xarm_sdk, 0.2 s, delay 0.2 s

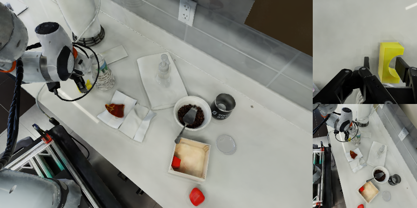R 311 334 36, 0 0 -100, 24 97 0, 42. Camera 242 -236 820, 29 33 -90, 75 -66 0
arm.set_servo_cartesian([310.6, 333.9, 36.4, -180.0, -0.1, 166.2])
arm.set_gripper_position(427)

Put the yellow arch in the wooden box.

arm.set_servo_cartesian([314.2, 338.4, 32.9, -180.0, -0.2, 166.4])
arm.set_gripper_position(0)
